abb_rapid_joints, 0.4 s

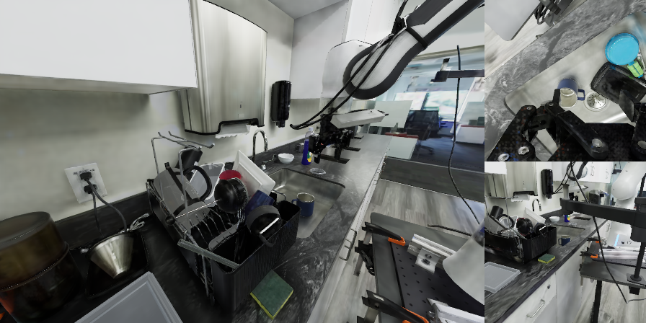R joints -19 -19 2 -156 -11 137 33, 366 -139 229, -2 -14 -99, 70 71 -12, 76. Camera 305 480 422, 55 -77 -34, -82 -58 -1
MoveAbsJ [-18.8,-19.4,1.6,-155.6,-10.5,136.8,33.1], vmax, fine, tool0;
g_MoveTo 76.0;

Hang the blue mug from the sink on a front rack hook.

MoveAbsJ [-26.1,2.1,-2.5,-148.3,-8.5,151.7,51.8], vmax, fine, tool0;
g_MoveTo 51.9;
